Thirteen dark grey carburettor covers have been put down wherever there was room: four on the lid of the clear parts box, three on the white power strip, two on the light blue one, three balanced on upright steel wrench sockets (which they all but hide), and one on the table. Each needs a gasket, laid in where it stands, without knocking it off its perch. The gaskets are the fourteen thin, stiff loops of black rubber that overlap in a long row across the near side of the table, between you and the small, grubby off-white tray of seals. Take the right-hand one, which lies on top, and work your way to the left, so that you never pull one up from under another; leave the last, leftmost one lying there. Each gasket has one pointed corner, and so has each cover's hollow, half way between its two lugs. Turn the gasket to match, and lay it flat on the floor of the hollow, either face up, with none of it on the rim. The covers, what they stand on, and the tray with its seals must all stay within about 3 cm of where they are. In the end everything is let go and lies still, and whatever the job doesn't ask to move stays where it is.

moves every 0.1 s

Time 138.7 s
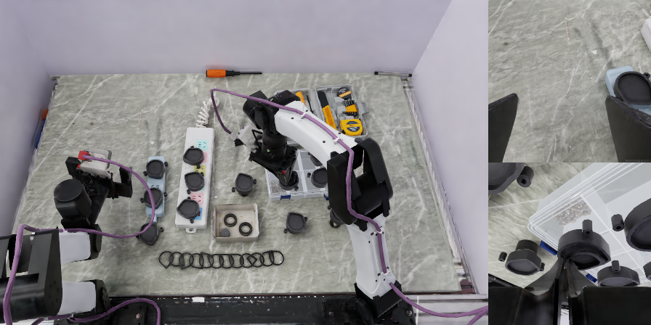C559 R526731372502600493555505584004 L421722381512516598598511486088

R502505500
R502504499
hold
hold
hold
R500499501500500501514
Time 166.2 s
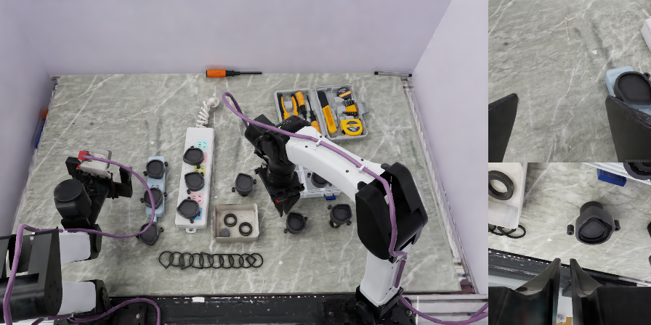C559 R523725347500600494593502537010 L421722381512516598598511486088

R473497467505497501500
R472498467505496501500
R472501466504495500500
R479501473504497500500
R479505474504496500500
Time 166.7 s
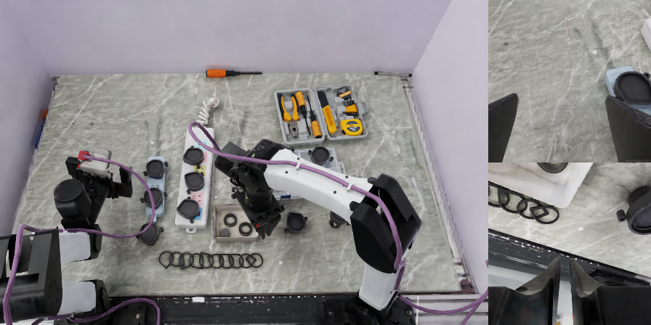C559 R512725334501600495589501546010 L421722381512516598598511486088

R480510475504496500500
R480518476504494500500
R482525477504492499500
R487530485504492499500
R491532492504493498500
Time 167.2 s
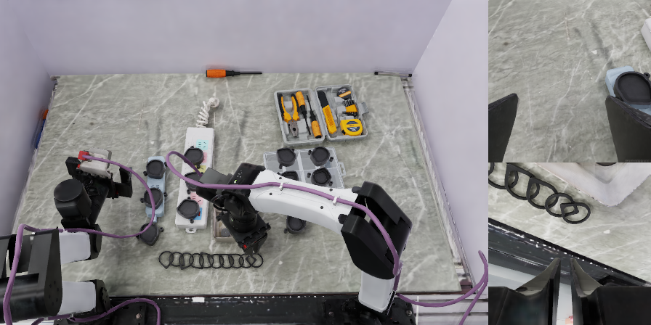C559 R505730325501600496583502556010 L421722381512516598598511486088

R495526497504495499500
R497522500504495499500
R498520501504495500500
R499520501504495499500
R500518500504495498500
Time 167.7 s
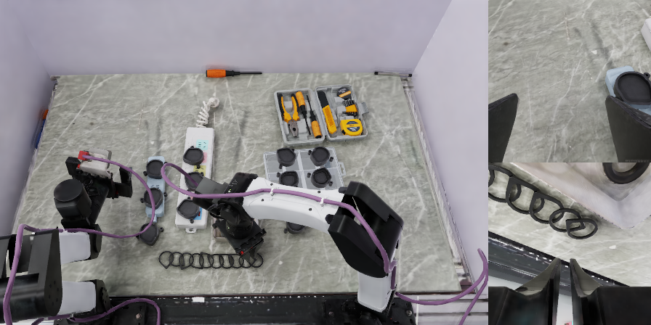C559 R503736324501600496581501559010 L421722381512516598598511486088

R501516500504496498500
R502515500504497499500
R503516500503498499500
R503517500503498499500
R502516500503498499500
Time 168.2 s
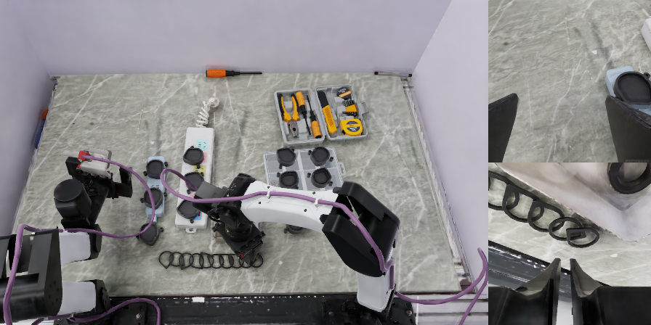C559 R503739324501600497580501560010 L421722381512516598598511486088

R502513500503498499500
R502511500503498498500
R502508500503498498500
R503508500503499498500
R503507500503499499500
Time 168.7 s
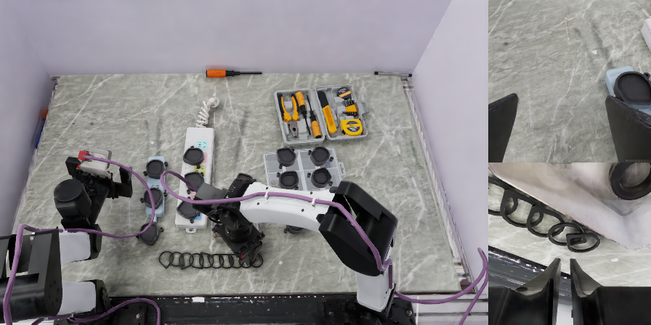C559 R503741324501600497580501560010 L421722381512516598598511486088

R502506500503499499500
R502505499503499499500
R501503500
hold
hold
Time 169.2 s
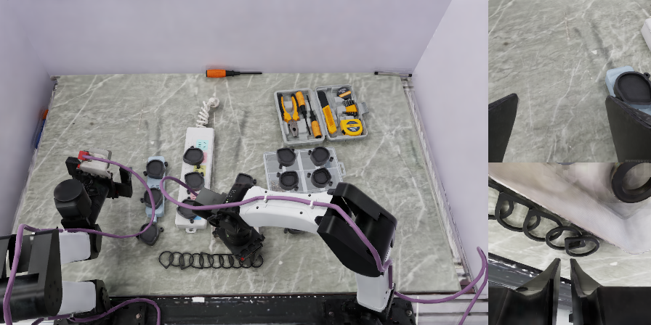C559 R504743324502600499579499562010 L421722381512516598598511486088

hold
hold
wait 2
R501502500500500500506
R501505500500499500506
R501508499500499500505
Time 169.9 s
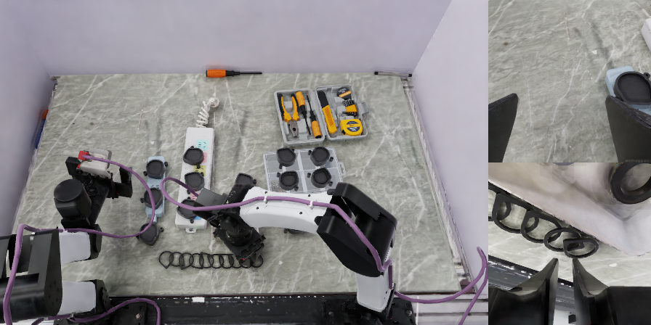C559 R504743324503600500579498562015 L421722381512516598598511486088

R500509500
R499510500500498500500
R499511500
R499509500
R500508500
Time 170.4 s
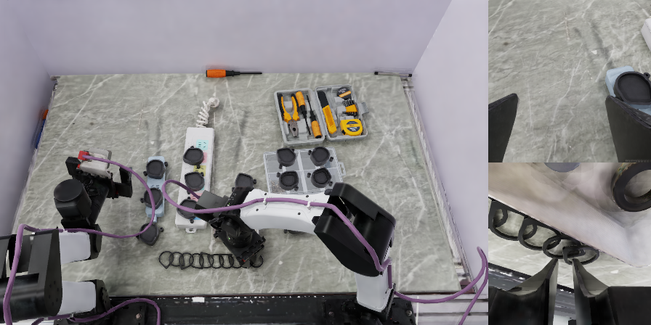C559 R504746324502600500579498562015 L421722381512516598598511486088

R500505500
R500504500
R501504500
R501504499
R501504499
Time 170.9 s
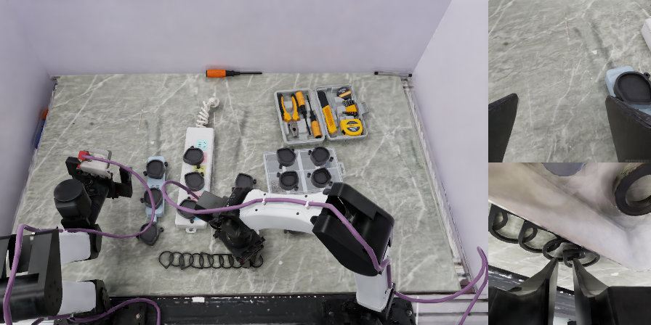C559 R504746324502600500578498562015 L421722381512516598598511486088

R501502499
hold
hold
hold
R500500500500500500484
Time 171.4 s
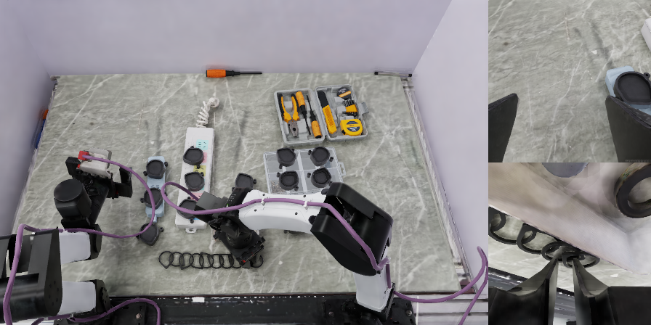C559 R504747324503600500578498563012 L421722381512516598598511486088

R500500500500500500484
R500500500500500500491
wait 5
R499489500500500501498
R498478501501500502498
R498466503500505503498
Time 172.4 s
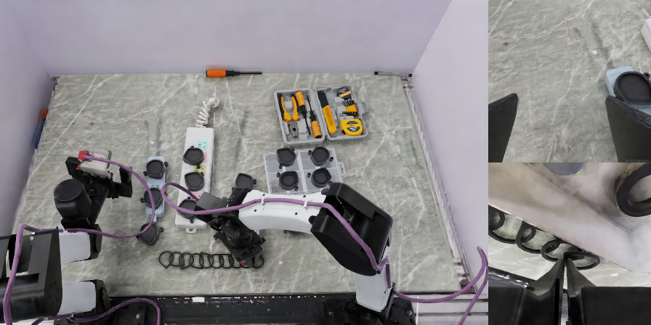C559 R504747324503600499578498563003 L421722381512516598598511486088

R496454506499510504498
R493442520499517506498
R492437533498524506498
R495448542496526505498
R499461543495525504498
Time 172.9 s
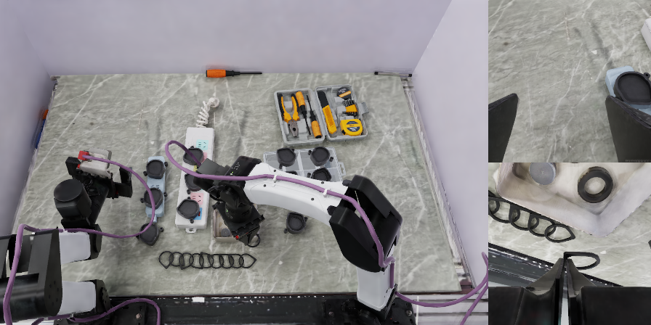C559 R501730335498600501588502548003 L421722381512516598598511486088

R501477534493521502498
R501490531491520500498
R498494534491521501498
R496493532493519502498
R496492536494522503498
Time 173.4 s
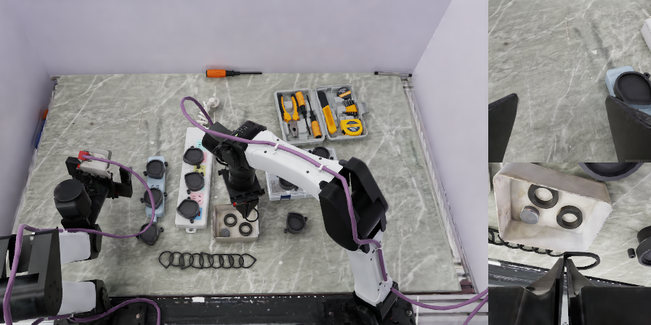C559 R501728351497600497596503527003 L421722381512516598598511486088

R496491537494524504498
R496491527494519504498
R497492527494521504498
R497492526493522504498
R495491530493526504498
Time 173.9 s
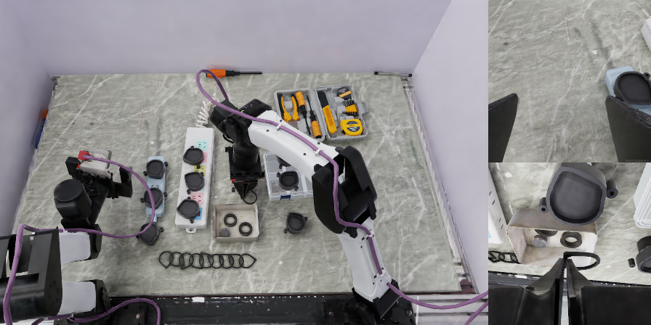C559 R500728364494600495600506505003 L421722381512516598598511486088

R495493531493528505498
R499493528493530504498
R499492524493529504498
R498491516494522504498
R496491514494519504498
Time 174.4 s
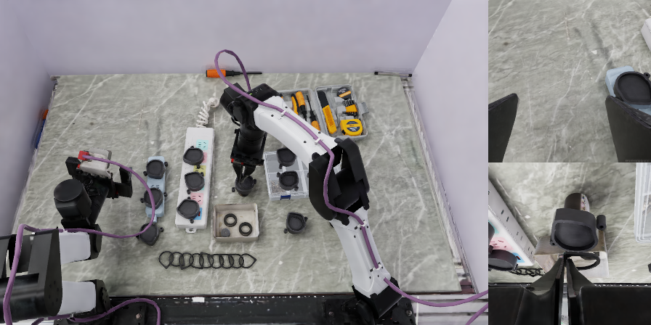C559 R500729374490599493597508477003 L421722381512516598598511486088

R497491512495516504498
R497491512495515504498
R499495508496512503498
R501498506496509503498
R501500503497506503498
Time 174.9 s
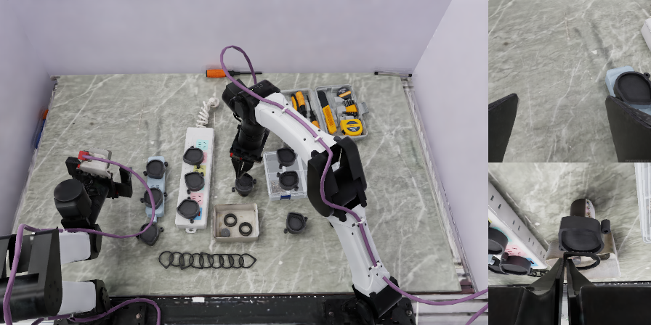C559 R499729377488599492594509467003 L421722381512516598598511486088

R500503502497505503498
R500505502497505503498
R500504503498505503498
R500501504498504503498
R500499504498504503498
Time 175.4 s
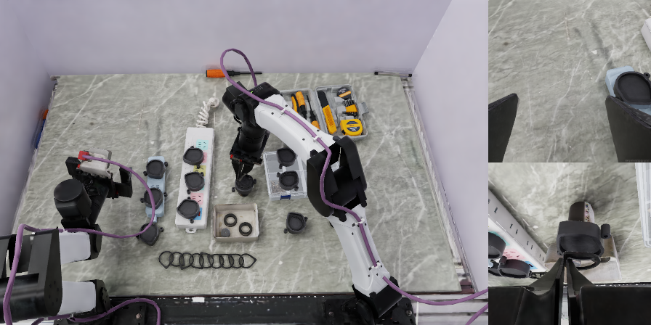C559 R499731377488599491594508466003 L421722381512516598598511486088

R500497504498504503498
R500497504498504503498
R500497504498504503498
R500497504499504503498
R499497503499503502498
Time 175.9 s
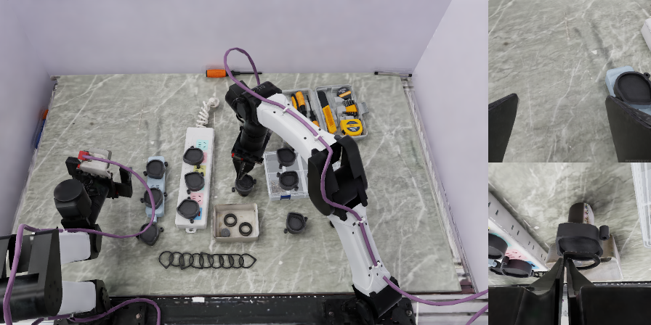C559 R500731377486599490593509463003 L421722381512516598598511486088

R498497501
R497498500
R498498500
R499498501
hold
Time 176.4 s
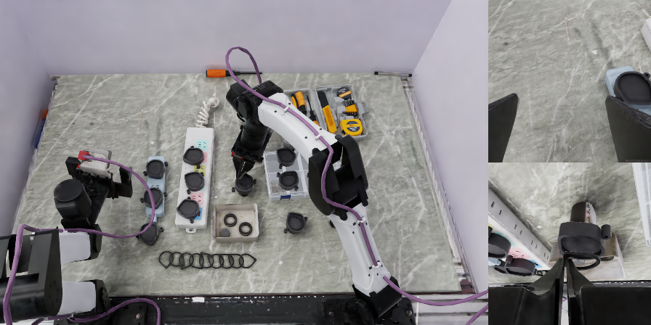C559 R499730378485598490592510462003 L421722381512516598598511486088

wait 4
R500503499
R500506498499499499498
R500508498498500498498
R500508498
R500505499
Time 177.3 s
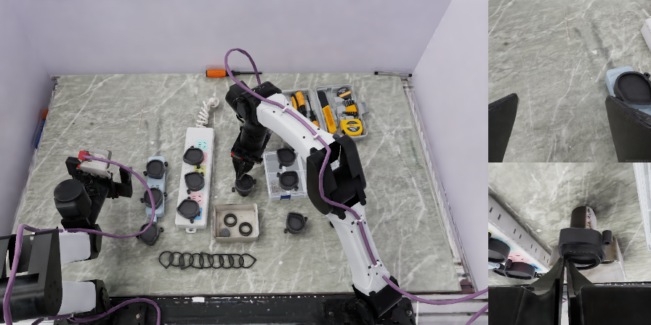C559 R499732378486598489592509462003 L421722381512516598598511486088

hold
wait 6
R499499498
R498499497
R498499497
R499499497
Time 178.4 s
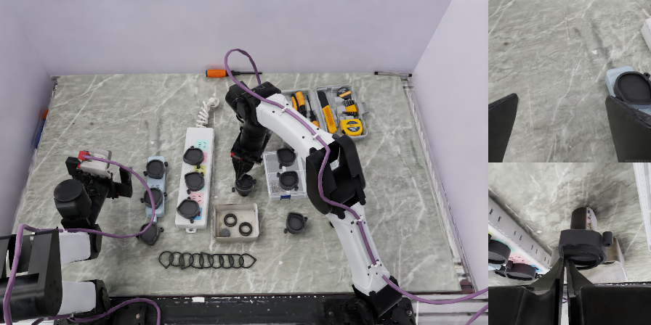C559 R499732378486598489592509461003 L421722381512516598598511486088

R499499497
R499499497
R499499497
R499499497
R500499498
R501499498
R501499499
R501499499
R501498499
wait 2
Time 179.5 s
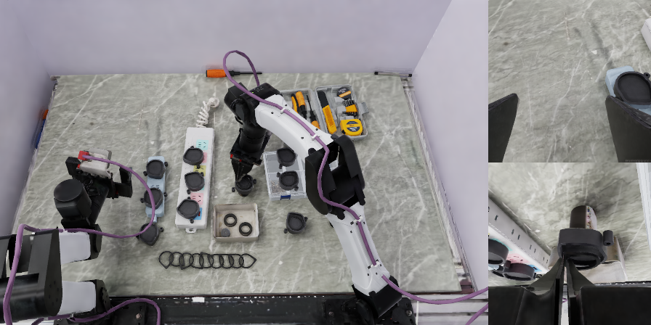C559 R499733377487598488592508461003 L421722381512516598598511486088

R500497501
R500497501
R500497501
R500497501
R500497501
R500497501
R500497501
R500498501
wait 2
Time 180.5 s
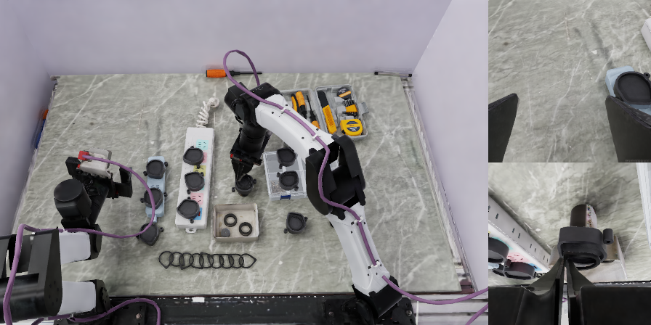C559 R499732377486598488592508461003 L421722381512516598598511486088

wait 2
R501503501
R502506501499500499498
R502506500
R502506500
R502506501
R502506501
R502506501
R502506501
R502505501
R502505500
R502505500
R502505500
R501505500
R501505500
R501505500
R501505500
R501505500
R500504499
R500503500
R500502500
hold
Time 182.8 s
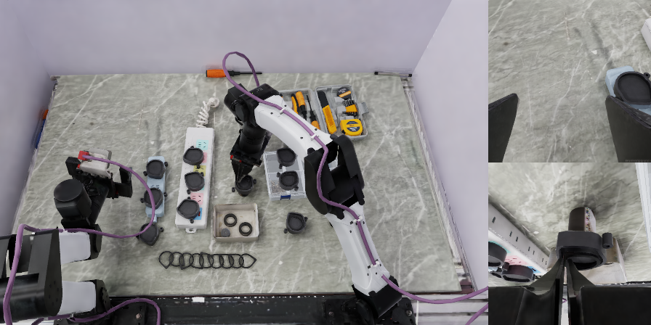C559 R499734377487598487592507461003 L421722381512516598598511486088

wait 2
R501499501
R502499502
R502499502
hold
R501499501
R501499502
R501499502
R501499502
R500499502
R499499501
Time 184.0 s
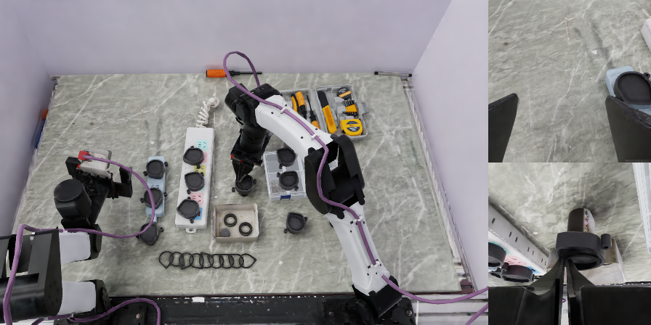C559 R499734377487598487592507462003 L421722381512516598598511486088

hold
R499499501
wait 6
R499500500500500500514
R499500500500500500508
R500500500500500500506
hold
hold
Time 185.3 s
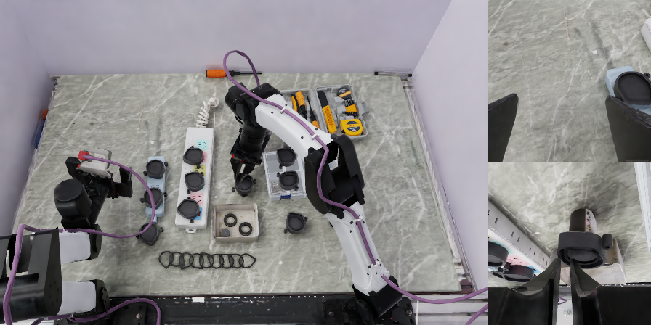C559 R499733378487598488592508462010 L421722381512516598598511486088

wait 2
R500489499
R500478500501500501500
R499475488502496500500
R500477474503492500500
R502482460504489499500
R499479450507486500500
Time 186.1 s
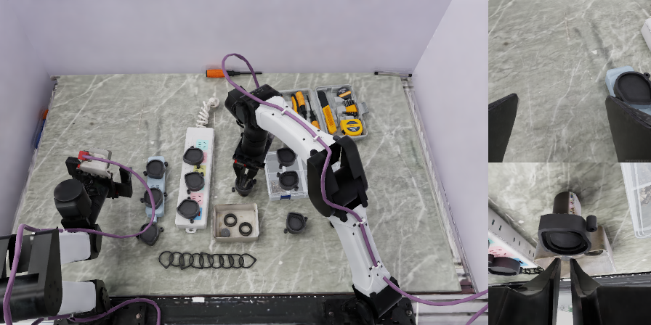C559 R501732372491598485593503464010 L421722381512516598598511486088

R492476452510485502500
R490479457512485503500
R491485459511486503500
R495490459510487502500
R495492459510487502500
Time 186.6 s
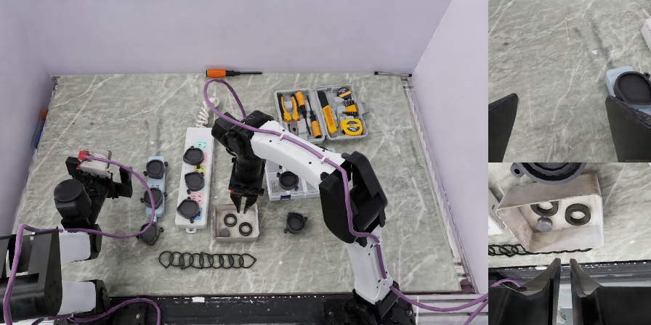C559 R500728350496599489599502484010 L421722381512516598598511486088

R495492458511486503500
R494492465510487503500
R494496466511486503500
R494500466511485502500
R496509467511483501500
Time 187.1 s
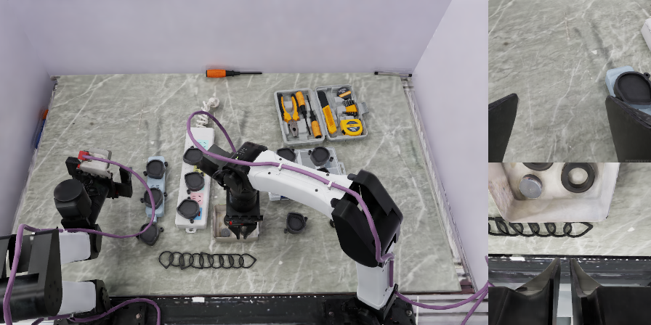C559 R500728336499600496600501500010 L421722381512516598598511486088

R495513469511482502500
R494516480511481502500
R494517489511482503500
R493510497510486504500
R494510500509489504500
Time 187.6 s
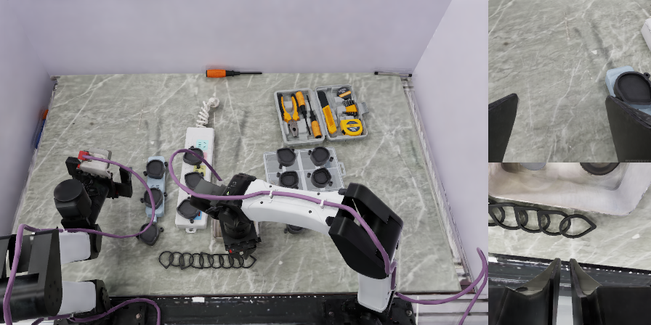C559 R500735326502600503598497522010 L421722381512516598598511486088

R494509501508491504500
R495509500507491503500
R495506500506493503500
R495506500505495503500
R496507500504497503500
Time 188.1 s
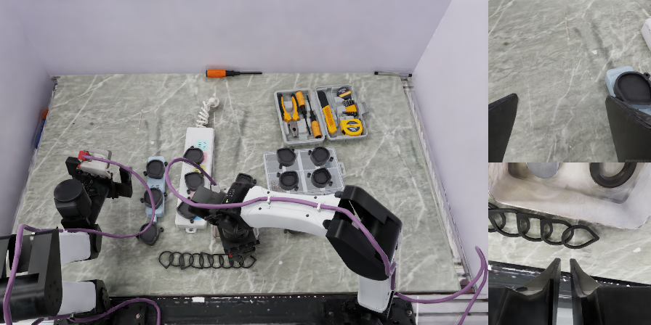C559 R499739326500600508596497529010 L421722381512516598598511486088

R498510499503497502500
R498510499502498502500
R497510499502498502500
R497508499502498502500
R498507498
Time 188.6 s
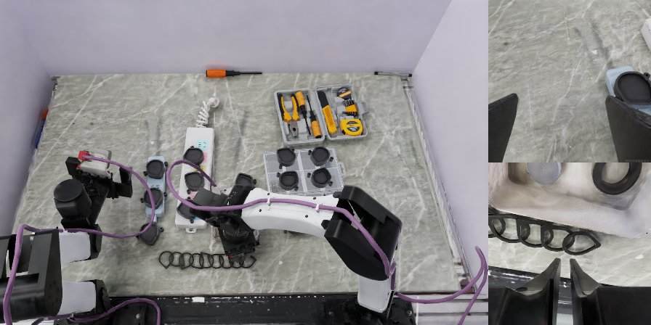C559 R498741326499600509596498529010 L421722381512516598598511486088

R499506498
R499506498
R499505497
R499505497
R500504498
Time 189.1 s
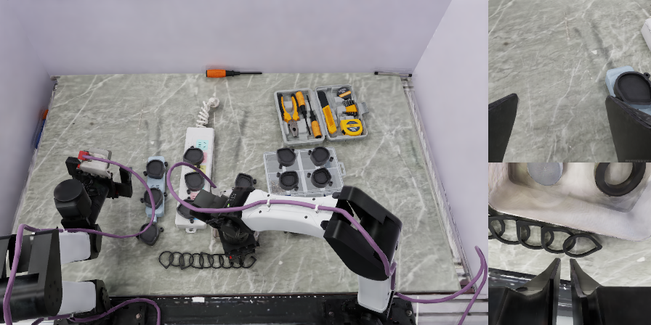C559 R498741326498600510595499530010 L421722381512516598598511486088

R499502499
hold
hold
hold
hold
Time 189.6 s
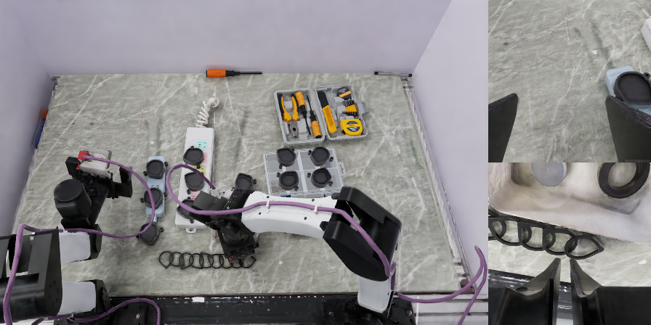C559 R498742326498599511595499531010 L421722381512516598598511486088

hold
R501504499500500499506
R501507499500500499506
R501509500500500499505
R500511500
R499511501
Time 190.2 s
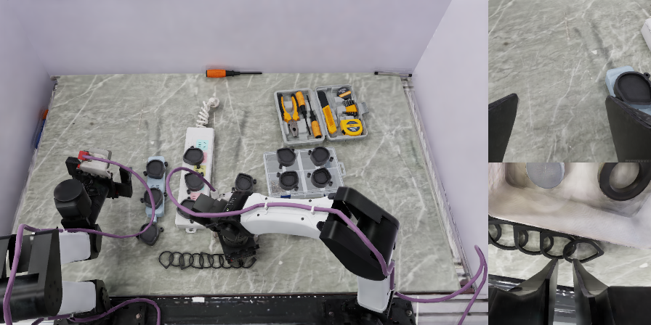C559 R498744325499599511595498531015 L421722381512516598598511486088

R499510501
R499507501
R499504501
R499502501
hold
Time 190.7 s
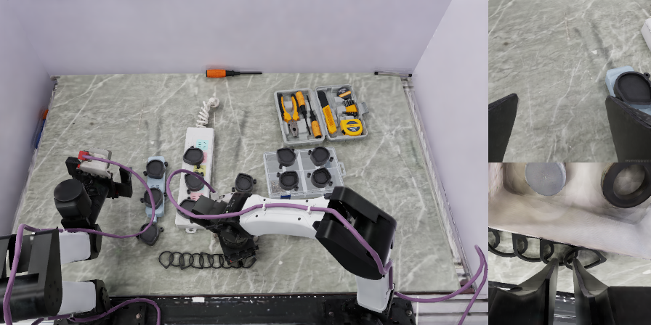C559 R498746326498599511595498531015 L421722381512516598598511486088

hold
hold
hold
hold
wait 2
R500500500500501500484
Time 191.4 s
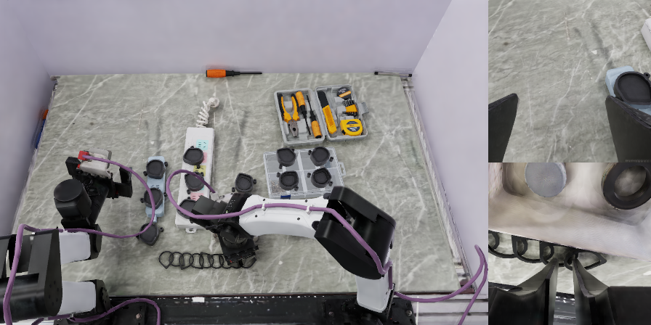C559 R498747326499599511595498531012 L421722381512516598598511486088

R500500500500501500484
R500500500500501500491
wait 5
R499488500500500501497
R498477501500500502497
R499467502500506502497
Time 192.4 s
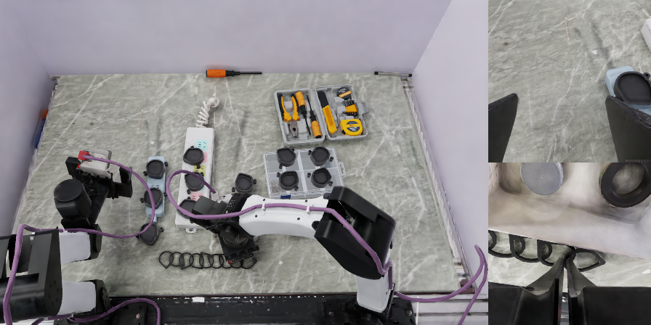C559 R499747325499599510595497531004 L421722381512516598598511486088

R499457504501512503497
R502444512502520505497
R508437518502525506497
R517442527502527505497
R525452533501528503497
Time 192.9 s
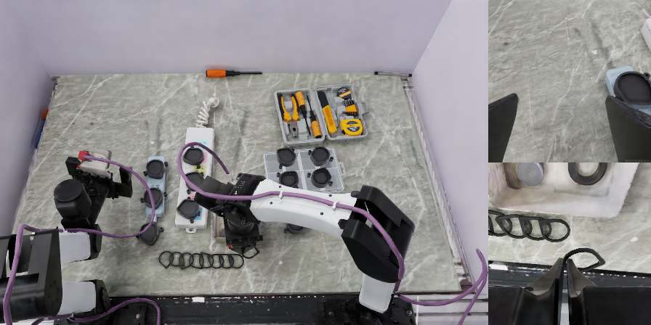C559 R501732331499599511600500509004 L421722381512516598598511486088

R524465527501523502497
R526474528500521501497
R526478529501521503497
R521479528502518504497
R523479532502520505497
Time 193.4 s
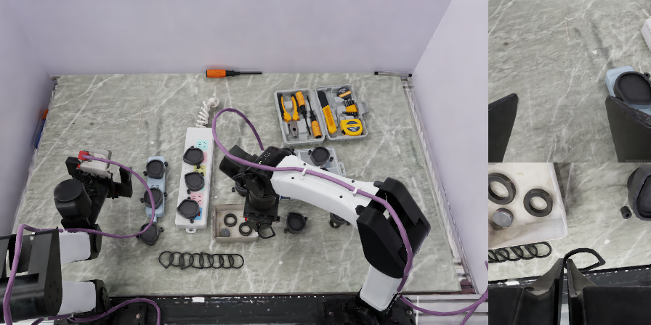C559 R511728342503599510598499481004 L421722381512516598598511486088

R524482533502520504497
R521484528502518504497
R522484530502519504497
R523484532502520504497
R519484529502518504497
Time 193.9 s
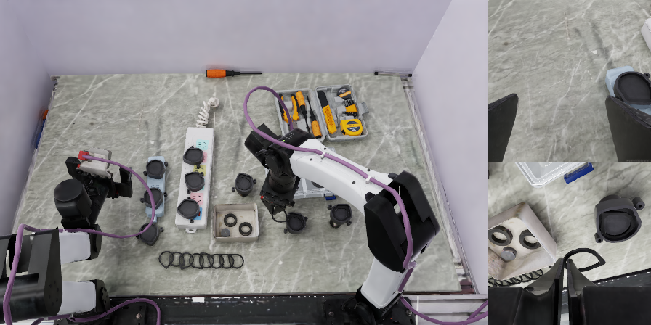C559 R521727353505599510591500458004 L421722381512516598598511486088

R521484533502519504497
R522486534502520504497
R519489530501518503497
R521492531500519503497
R522493532500520503497
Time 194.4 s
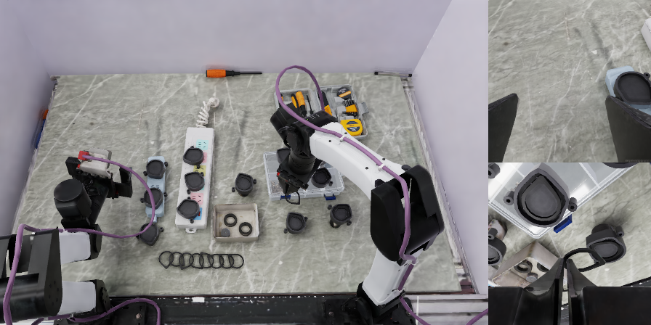C559 R530726364505599511579503439004 L421722381512516598598511486088

R519492528500518503497
R521491531500520503497
R523491533500521503497
R519492528500518503497
R521493528500520503497
